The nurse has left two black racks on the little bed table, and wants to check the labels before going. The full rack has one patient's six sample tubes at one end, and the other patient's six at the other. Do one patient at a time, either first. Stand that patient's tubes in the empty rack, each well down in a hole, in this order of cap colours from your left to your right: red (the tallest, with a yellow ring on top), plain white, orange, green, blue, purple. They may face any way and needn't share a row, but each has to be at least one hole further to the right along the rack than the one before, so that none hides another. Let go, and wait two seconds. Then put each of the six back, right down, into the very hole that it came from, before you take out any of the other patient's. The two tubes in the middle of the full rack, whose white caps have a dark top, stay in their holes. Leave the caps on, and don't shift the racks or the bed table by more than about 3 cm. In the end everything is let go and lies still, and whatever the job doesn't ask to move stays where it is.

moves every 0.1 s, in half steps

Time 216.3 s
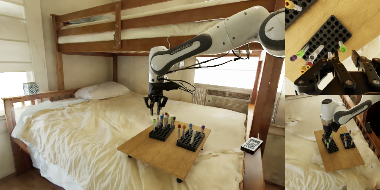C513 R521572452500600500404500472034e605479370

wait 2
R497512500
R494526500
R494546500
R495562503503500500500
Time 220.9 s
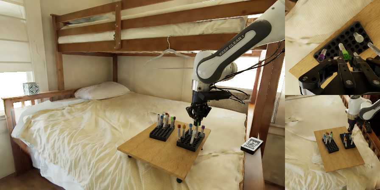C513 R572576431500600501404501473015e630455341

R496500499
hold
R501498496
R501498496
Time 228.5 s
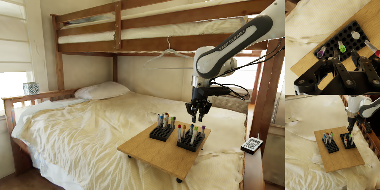C513 R572572430500600500404500473034e631455340

hold
hold
R499514502
R499528502
R499548502
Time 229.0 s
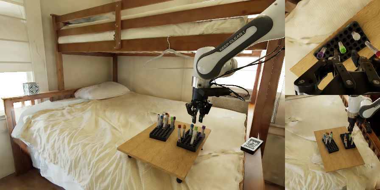C513 R572573430500600500404500473034e630455340

R496566505
R496564505
R498556506
R496536507
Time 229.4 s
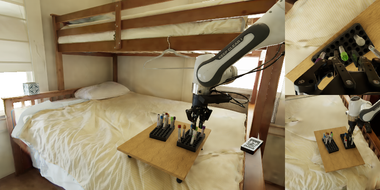C513 R572581429499600499404499473034e629456343

R498520509
R497512510
R497508510
R497508510
R497508510
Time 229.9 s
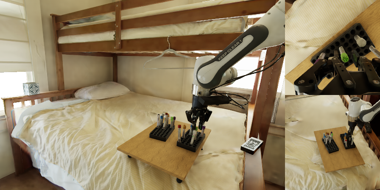C513 R572582429499600500404499473034e629456343

R498508509
R498508509
R499506507
R499502507
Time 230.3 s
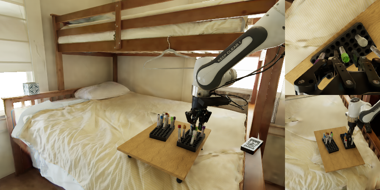C513 R572583429500600500404500472034e629456344

R498498506
R499496504
R499496502
hold
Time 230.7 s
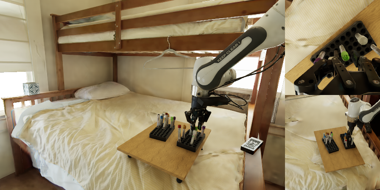C513 R572583430500600501404500473034e629456344

hold
hold
hold
R501500498498500499466
R501500498498500499466
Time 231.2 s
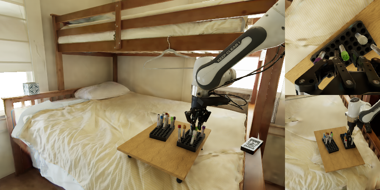C513 R572583430500600501404500473027e629456345

R501500496498500499469
R502498494498500499478
R503484490498500499485
R505468488498500499485
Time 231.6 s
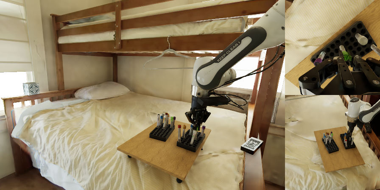C513 R572583430500600500404500473015e629456344

R502422491500500500485
R501378493
R490342499
R478324505
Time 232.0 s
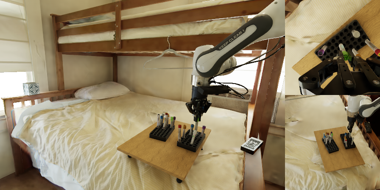C513 R572567432502600501404502473015e630455340

R432364519
R391410533
R354480547496500505490
R332532560493498502490
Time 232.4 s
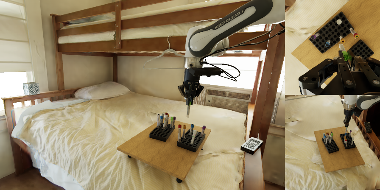C513 R558551436500600503404501473015e628456341

R326566573494498500490
R324582582494500500490
R336584579
R349582574
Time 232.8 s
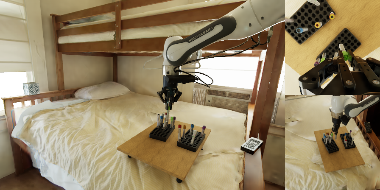C513 R535562445500600501404500473015e616466359

R380578558
R407574545
R441558529
R465542517
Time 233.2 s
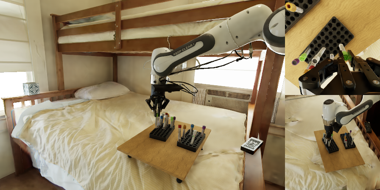C513 R523574451500600500404500473015e607478369

R479520509
R486506504
R487498500
R488496498
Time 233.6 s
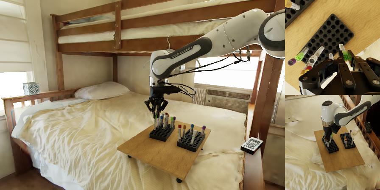C513 R522576452500600500404500474015e606480371

R490498497
R491500495
R493500496
R496502499
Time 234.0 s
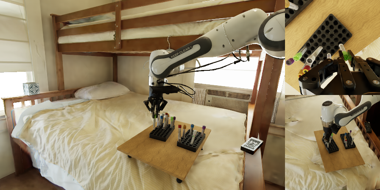C513 R521576452499600500404500473015e605480370

hold
hold
hold
hold
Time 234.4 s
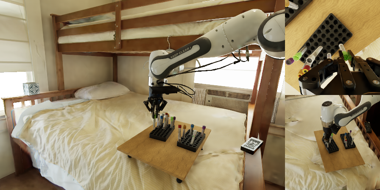C513 R521576452500600500404500473015e605480370

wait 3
R502498494
R505498491
R505500491
R505502491
R504508493
R504512493
R504518493
R504524495
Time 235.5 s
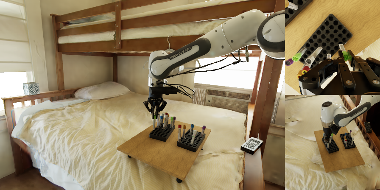C513 R521577451500600500404500473015e605481371

R504528495
R503530497
R503526497
R501520498
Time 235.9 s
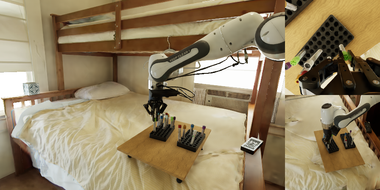C513 R521580451501600499404501473015e604482371

R501514498
R501508498
R501506498
R500504500
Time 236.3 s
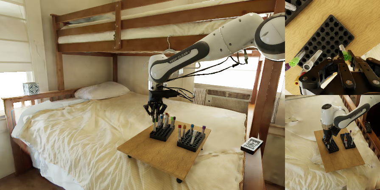C513 R521581451501600499404501473015e604482371

R500504500
R501504498
hold
R504496498
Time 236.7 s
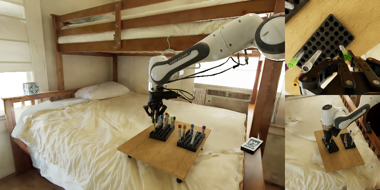C513 R521582451500600500404500473015e604482371

R504494498
R504494498
R504496498
R503498500
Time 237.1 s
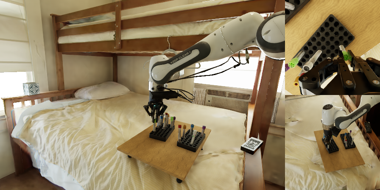C513 R521582451500600500404500473015e605481371

hold
hold
hold
R502500501498500499519
R502500501498500499519
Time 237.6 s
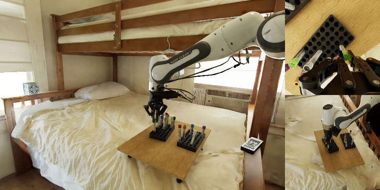C513 R521582451500600500404500473020e605481371

R502500501498500499519
R500500500498500499510
R500480497
R501460496
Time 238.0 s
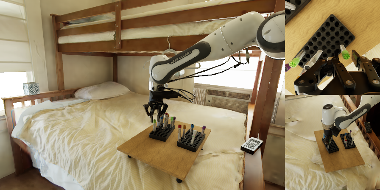C513 R522581451500600500404500473034e605480370

R507432495
R510412495
R554424485
R599444476
